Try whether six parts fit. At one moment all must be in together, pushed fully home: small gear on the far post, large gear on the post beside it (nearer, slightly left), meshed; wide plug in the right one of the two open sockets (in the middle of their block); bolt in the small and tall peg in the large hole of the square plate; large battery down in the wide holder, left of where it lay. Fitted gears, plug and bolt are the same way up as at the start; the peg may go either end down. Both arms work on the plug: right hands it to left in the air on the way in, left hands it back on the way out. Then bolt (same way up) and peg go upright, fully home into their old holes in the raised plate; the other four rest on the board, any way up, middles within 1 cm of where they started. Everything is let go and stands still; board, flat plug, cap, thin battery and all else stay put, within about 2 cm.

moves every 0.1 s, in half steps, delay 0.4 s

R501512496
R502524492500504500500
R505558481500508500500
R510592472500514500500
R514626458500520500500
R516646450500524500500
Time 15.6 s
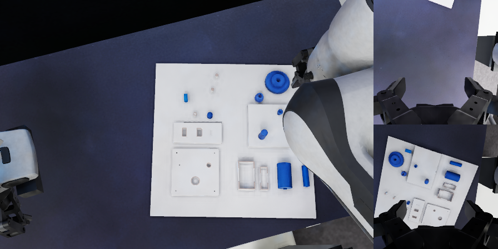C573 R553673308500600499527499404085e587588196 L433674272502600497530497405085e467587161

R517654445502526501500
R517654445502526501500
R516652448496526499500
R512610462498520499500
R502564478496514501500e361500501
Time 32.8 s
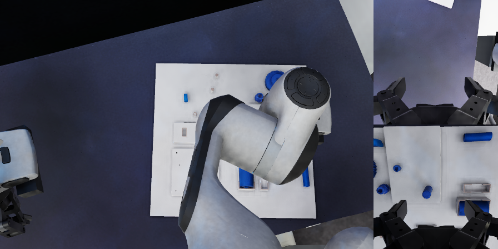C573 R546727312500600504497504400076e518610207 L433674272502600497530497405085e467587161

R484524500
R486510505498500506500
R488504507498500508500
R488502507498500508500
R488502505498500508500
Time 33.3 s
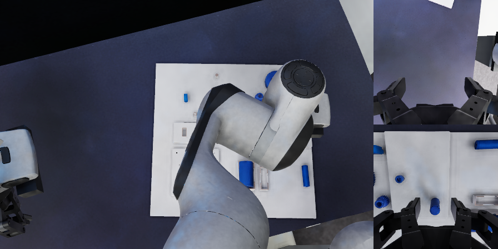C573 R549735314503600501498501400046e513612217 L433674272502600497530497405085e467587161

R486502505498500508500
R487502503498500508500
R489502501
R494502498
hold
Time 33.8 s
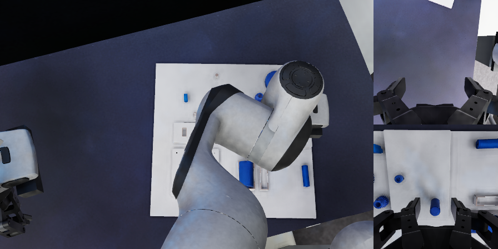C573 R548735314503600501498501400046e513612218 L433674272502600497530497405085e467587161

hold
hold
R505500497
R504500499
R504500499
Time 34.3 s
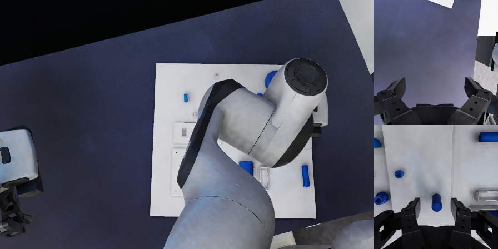C573 R547735314499600500497500400046e515609221 L433674272502600497530497405085e467587161

R506500500
R506498500
R506498500
R506498500
R506498500
R506498500
R506498500
R506498500
R506498500
R504498499
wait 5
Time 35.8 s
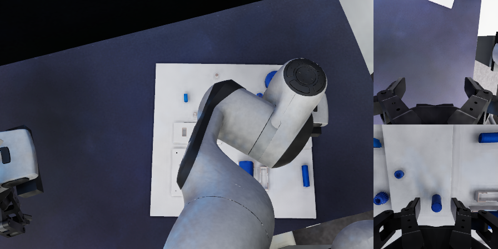C573 R547736314500600500498500400046e515609221 L433674272502600497530497405085e467587161

hold
hold
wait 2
R498502499500500500460
R498500499500500500460
R498500499500500500460
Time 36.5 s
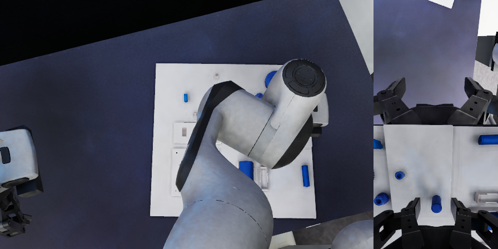C573 R547735314501600501498501400046e515609220 L433674272502600497530497405085e467587161

R498500499500500500470
R500500500500500500485
R500502500500500500485
R500502500500500500485
hold
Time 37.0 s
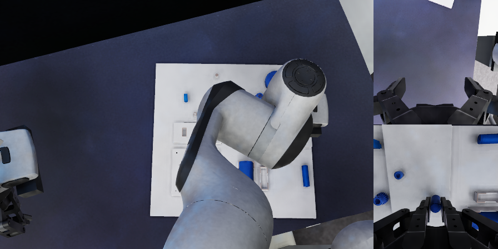C573 R547735314500600500498500400015e515609220 L433674272502600497530497405085e467587161

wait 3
R501492498
R502482494
R502468494
R501458496
R489444489
R478436482
R439450457
R407470437
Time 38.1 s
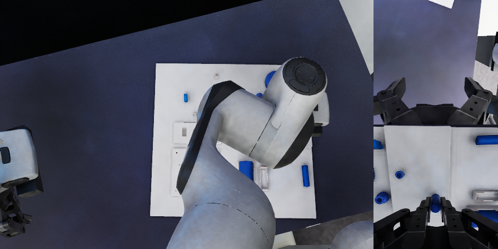C573 R547733314501600500498500400015e516609218 L433674272502600497530497405085e467587161

R385488419
R381496412502498494490
R382496414504498495490
R387496421505500497490
R396504434
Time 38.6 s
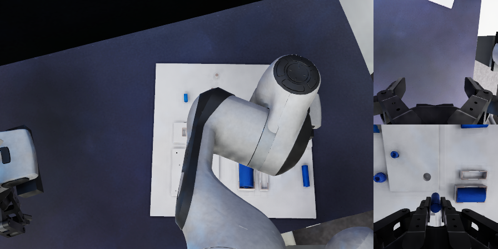C573 R534724306498600498497498400015e523608203 L433674272502600497530497405085e467587161

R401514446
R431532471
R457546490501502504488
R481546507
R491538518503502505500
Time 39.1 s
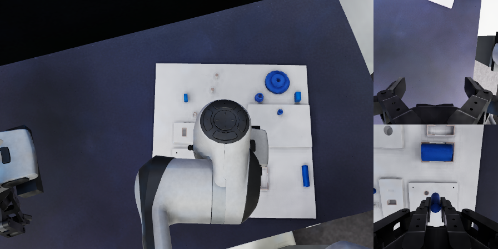C573 R514724291502600499498499400013e530612185 L433674272502600497530497405085e467587161

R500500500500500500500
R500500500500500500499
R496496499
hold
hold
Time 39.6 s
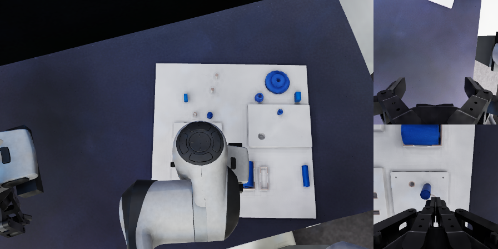C573 R509731286504600499497499400001e530615183 L433674272502600497530497405085e467587161

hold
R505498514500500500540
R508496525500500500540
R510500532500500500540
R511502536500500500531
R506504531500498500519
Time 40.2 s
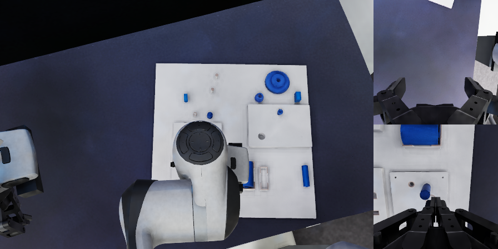C573 R509731285504600498498498400002e529615183 L433674272502600497530497405085e467587161

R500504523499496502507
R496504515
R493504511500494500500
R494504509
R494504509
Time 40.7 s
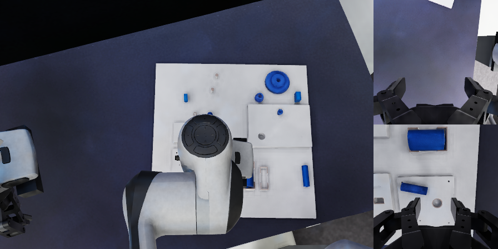C573 R511731289504600499495499400045e527615184 L433674272502600497530497405085e467587161

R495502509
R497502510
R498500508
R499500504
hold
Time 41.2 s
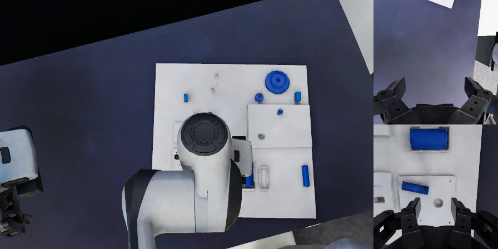C573 R511731289504600499497499400045e527615185 L433674272502600497530497405085e467587161

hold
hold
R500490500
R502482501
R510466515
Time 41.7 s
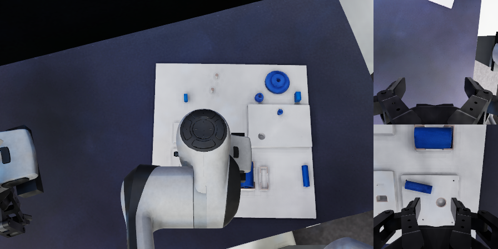C573 R510731291504600499498499400045e526615187 L433674272502600497530497405085e467587161

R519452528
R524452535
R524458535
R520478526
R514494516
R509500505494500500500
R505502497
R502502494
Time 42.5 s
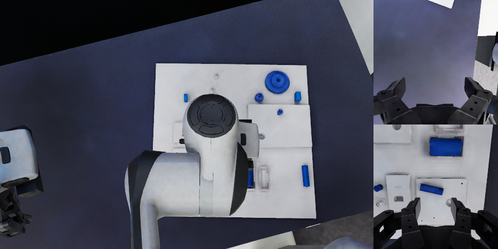C573 R513725297504600501498501400045e526614188 L433674272502600497530497405085e467587161

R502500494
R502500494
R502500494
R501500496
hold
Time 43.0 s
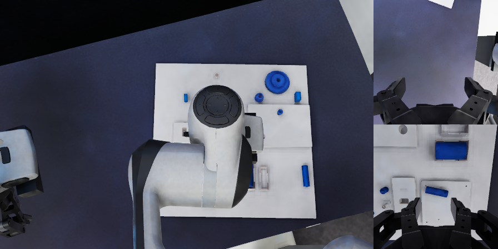C573 R515724299504600500498500400045e524614190 L433674272502600497530497405085e467587161

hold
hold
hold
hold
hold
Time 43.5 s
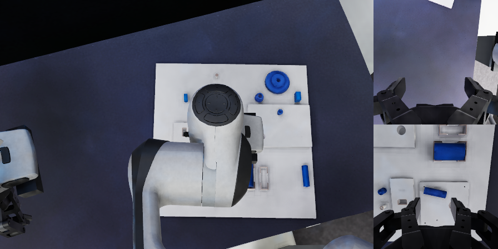C573 R515724298504600499498499400045e524614190 L433674272502600497530497405085e467587161

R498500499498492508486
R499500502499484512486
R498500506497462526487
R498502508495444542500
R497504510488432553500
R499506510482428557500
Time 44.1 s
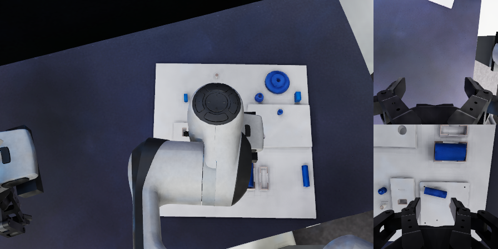C573 R515724298504600499500499400038e524613191 L433674272502600497530497405085e467587161

R495506509474428559500
R487504509469428562500
R478500511461426558500
R474496514459422553500
R471492517456422546500
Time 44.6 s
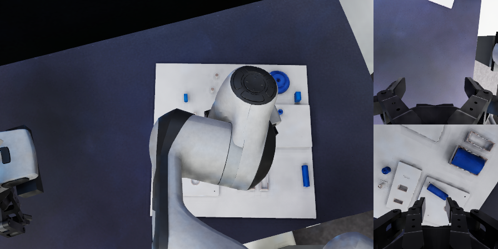C573 R518724301486598489547497412032e526604206 L433674272502600497530497405085e467587161

R470486519455420542500e510514675
R477496516458424532500
R482510512462428525500
R487544503476450512500
R492578498487470501500
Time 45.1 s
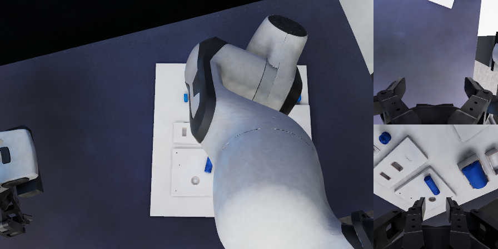C573 R519724303473585455582496443032e530595237 L433674272502600497530497405085e467587161

R498586493494482492500
R499578489496488493500
R493554494499494496500
R487534501
R484522504
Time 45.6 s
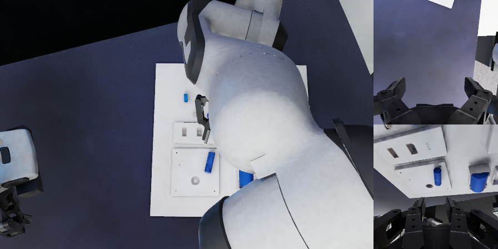C573 R518726305480571432596502474032e529602258 L433674272502600497530497405085e467587161

R482516504
R483516502
R484516500
R488516499
R492516498
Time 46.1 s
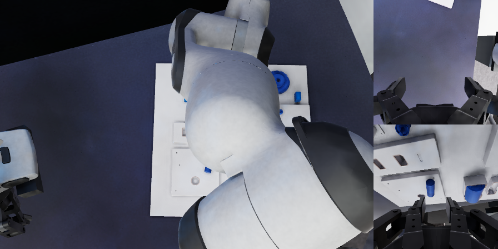C573 R519731305485571431597499478032e524607259 L433674272502600497530497405085e467587161

R497512497
R498508499
hold
hold
R498496499
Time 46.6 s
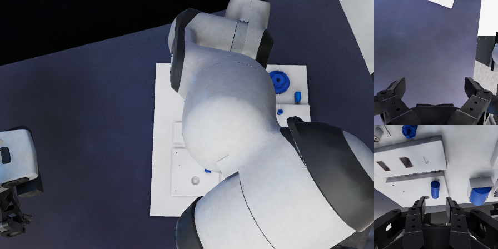C573 R517732305483571431597501476032e523608259 L433674272502600497530497405085e467587161

R499496498
R499496498
R501496498
R501496498
R501496498
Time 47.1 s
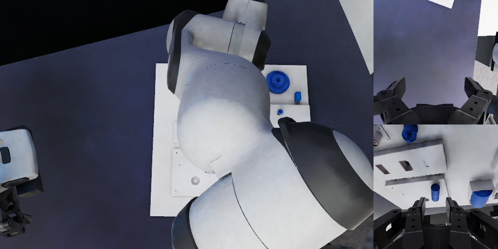C573 R517733305483571431597500477032e522609260 L433674272502600497530497405085e467587161

R501496498
R501496498
R501496498
R501496498
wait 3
R498508491
R497516487
R495528480
R494538478
R493542479
R496544484
R500536492
R504528501
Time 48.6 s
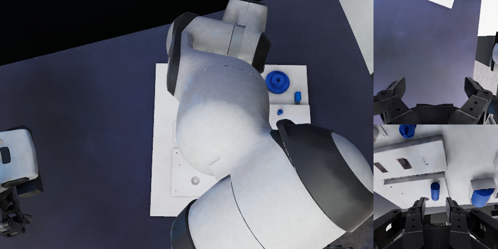C573 R516734303483570431597500476032e521609259 L433674272502600497530497405085e467587161

R505524505
R504522507
R504522507
R504522507
R505520505
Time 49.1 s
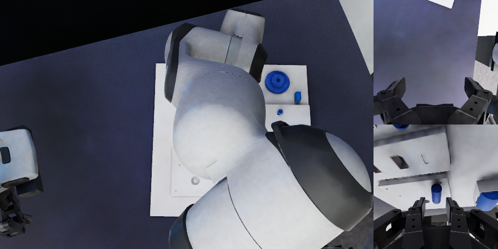C573 R515737300482569430597500475032e521609259 L433674272502600497530497405085e467587161

R503516503
R501510502
R499504502
R497498503
R496494505
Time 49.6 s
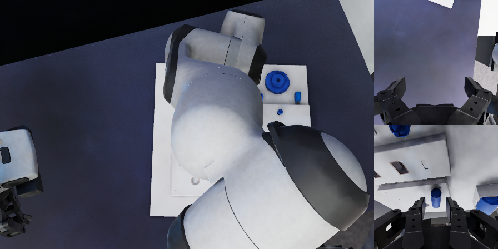C573 R516739300483571431597500476032e520610259 L433674272502600497530497405085e467587161

R496494505
R497494503
R499496502
R500496500
hold
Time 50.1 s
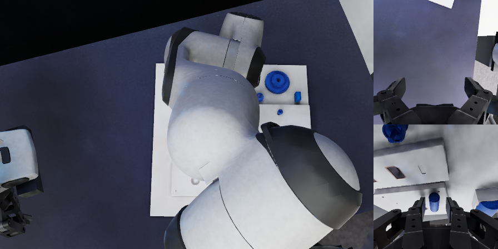C573 R516740300483571431597500477032e519611259 L433674272502600497530497405085e467587161

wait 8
R498496499498502499468
R498496499498502499468
R498496499498502499469
R500498500498502499484
R498498499500500500485
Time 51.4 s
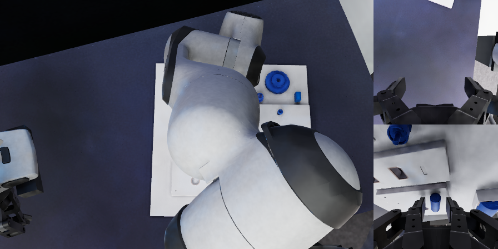C573 R516740301483571432597500476031e519611259 L433674272502600497530497405085e467587161

R498498499500500500485
R498498499500500500485
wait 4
R500488500
R500478500
R500456500
R502438499
R502410494503500497490
R501390490503502497490
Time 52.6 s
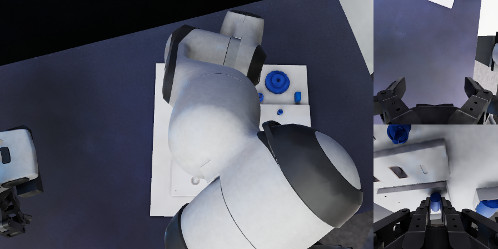C573 R516739301482570431597500475015e520610259 L433674272502600497530497405085e467587161

R496410482518526488490
R494440476529548483490
R497474466539564478490e597398373
R492494452541572478490e593414364
R487506449540578476490
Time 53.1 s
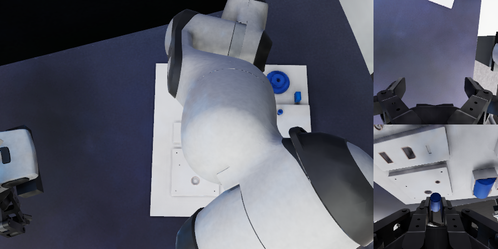C573 R515727303481572433596499472015e525604254 L433674272502600497530497405085e467587161

R487514455539580471490
R491516464537580462490
R498512479533578453490
R508508494534574445490
R514502508537574440490
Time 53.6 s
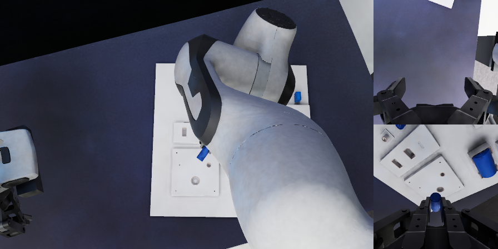C573 R512720302471588462576496435015e537591233 L433674272502600497530497405085e467587161

R519498514536574437490
R519498514532574436490e433626351
R518498511522572435490e429620394
R514494510512572435490
R509492511505572437490
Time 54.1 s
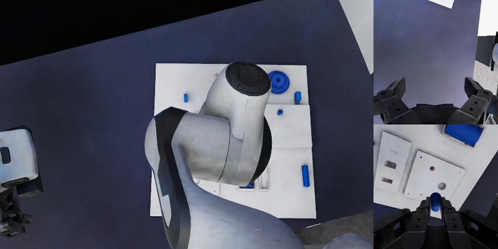C573 R508722294484598484531490406015e535595208 L433674272502600497530497405085e467587161

R508492515500574438490
R506492516492572440490
R506494516485572442490
R502496515477572446490
R501496513472572449490
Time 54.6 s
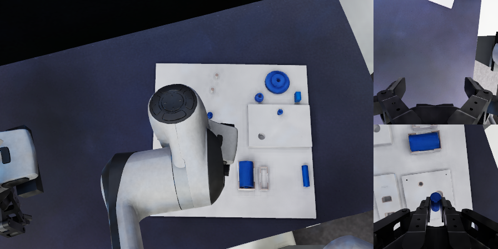C573 R507723290519597487473493404015e523612195 L433674272502600497530497405085e467587161

R499500510470572450490
R499504510468570452490
R499528510476550460490
R501552511483532471490
R504566507493514479490
